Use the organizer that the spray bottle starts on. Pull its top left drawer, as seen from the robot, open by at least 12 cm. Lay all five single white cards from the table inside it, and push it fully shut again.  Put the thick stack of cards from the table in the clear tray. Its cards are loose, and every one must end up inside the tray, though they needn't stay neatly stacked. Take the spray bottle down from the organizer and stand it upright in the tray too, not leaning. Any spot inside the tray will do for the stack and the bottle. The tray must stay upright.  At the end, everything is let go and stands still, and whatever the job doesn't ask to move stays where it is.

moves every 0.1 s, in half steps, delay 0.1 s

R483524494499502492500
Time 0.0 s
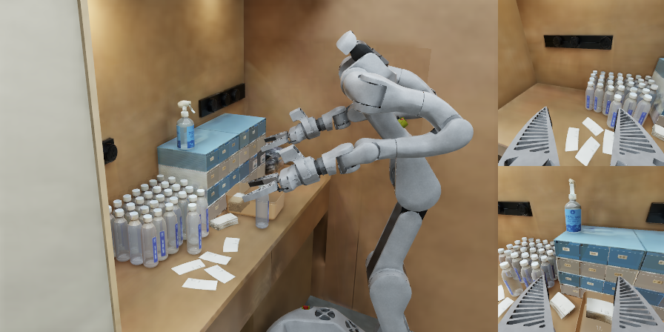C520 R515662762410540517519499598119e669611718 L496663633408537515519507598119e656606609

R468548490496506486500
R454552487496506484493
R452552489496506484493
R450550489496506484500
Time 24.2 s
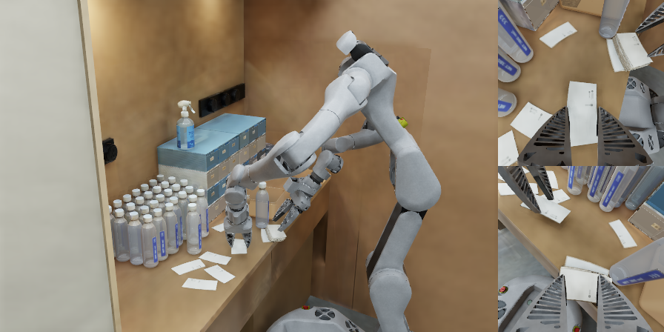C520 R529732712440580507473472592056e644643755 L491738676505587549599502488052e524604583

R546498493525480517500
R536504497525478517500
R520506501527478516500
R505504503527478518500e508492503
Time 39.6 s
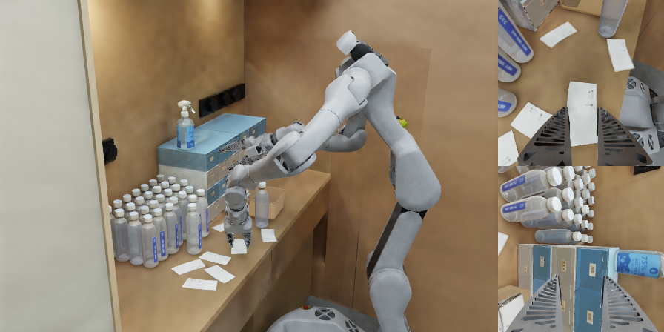C520 R474676750416541535462409515076e617656753 L491737676505587549599502488052e524604583

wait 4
R496502501
R492504503
R488504504
R486502504
R486502504e496502486
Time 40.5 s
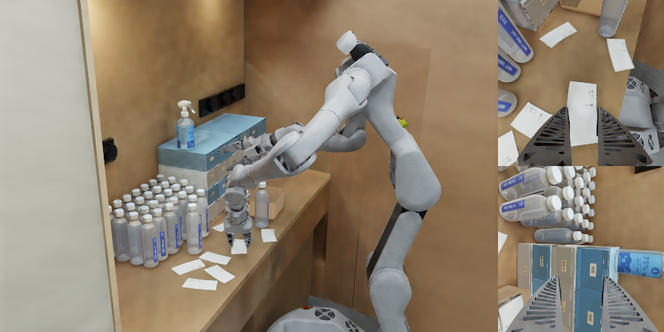C520 R473677750416541535462409515076e616656753 L491737676505587549599502488052e524604583

R486502504e496502486
R492508499
R494508499
R490504501
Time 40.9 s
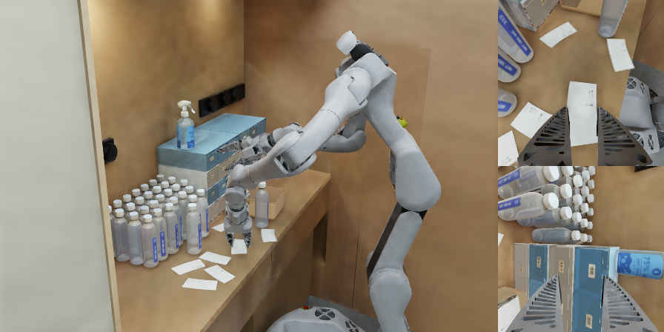C520 R471677752416541535462409515076e615656752 L491737676505587549599502488052e524604583

R488502502
R486502502
R488500502
R488498502
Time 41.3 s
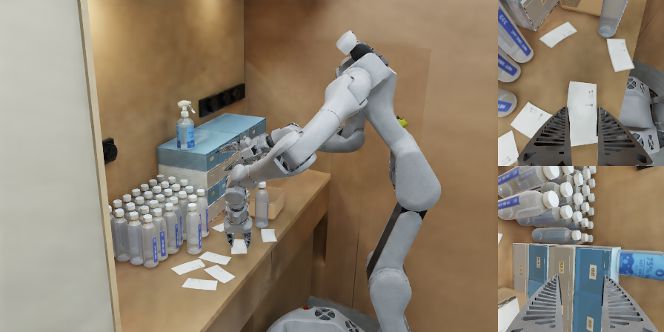C520 R469678752416541535462409515076e614656752 L491737676505587549599502488052e524604583

R488500502
R490500501
R490498501
R488498502
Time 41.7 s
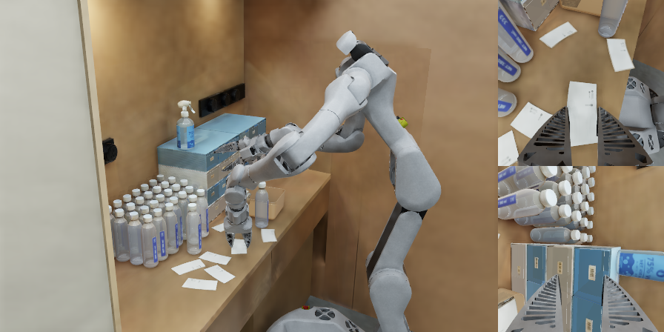C520 R468678753416541535462409515076e613656752 L491737676505587549599502488051e524604583

R488500502
R490500501
R492500501
R494498501
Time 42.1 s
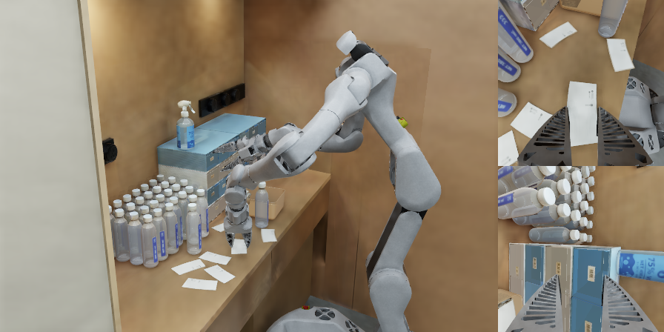C520 R466678753416541535462409515076e612657752 L491737676505587549599502488052e524604583

R494500499
R494500499
R494500499
R492498499
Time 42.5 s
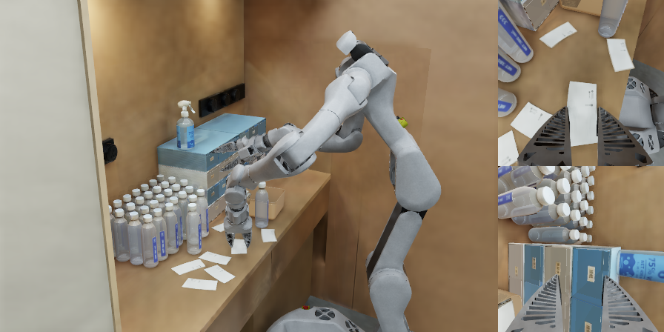C520 R466678754416541535462409515076e612657752 L491737676505587549599502488051e524604583

R492498501
R492498501
R492498501
R492498501
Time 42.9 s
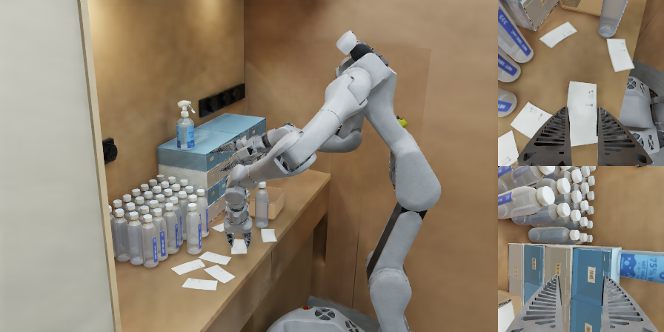C520 R465679754416541535461409515076e611657752 L491737676505587549599502488051e524604583

R492496501
R500500500
hold
R502500500
hold
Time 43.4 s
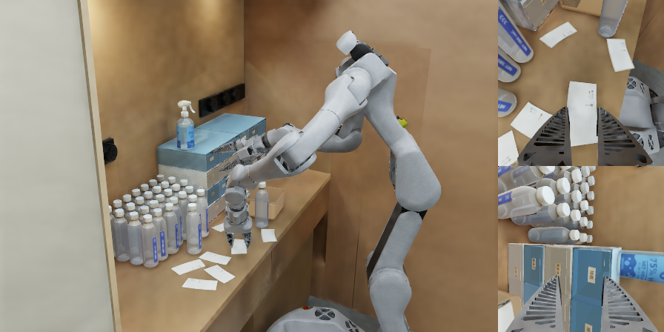C520 R465679754416541535462409515076e611657752 L491737676505587549599502488051e524604583

hold
R502504500
R502508500
R504514499
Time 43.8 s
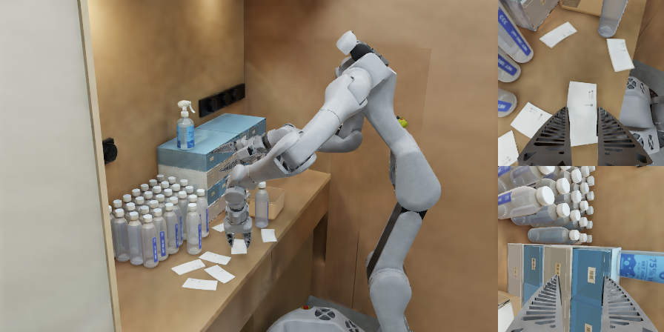C520 R465679754416541535462409515076e612657752 L491737676505587549599502488051e524604583

R508518499
R516520496
R521522491
R531520487
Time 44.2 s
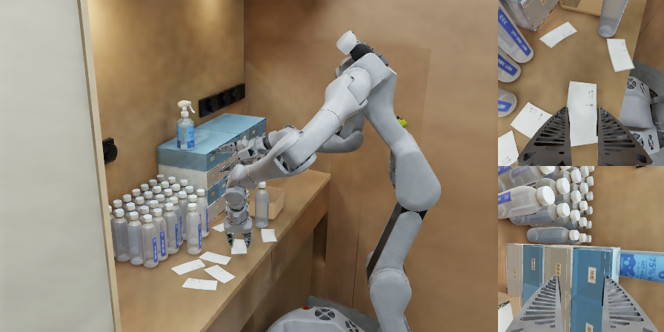C520 R466679753415539535464408514077e613656752 L491737676505587549599502488051e524604583

R540520482497500494500
R555520476497500494500
R566520470497500494500
R572520467499500494500e565484472
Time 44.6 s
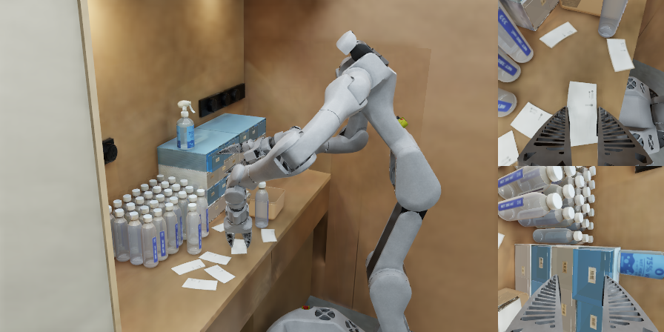C520 R473679750415539535464408514077e619655751 L491737676505587549599502488051e524604583

R572520467499500494500e568480468
R574520465497500494500
R574520465495500495500
R568520466495500495500
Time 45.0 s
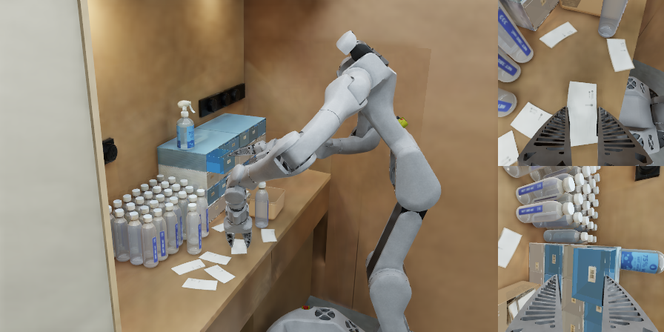C520 R485679745415539536463408514077e631652746 L491737676505587549599502488051e524604583

R558520471e555474474
R549520477e549474473
R532520483
R528520486
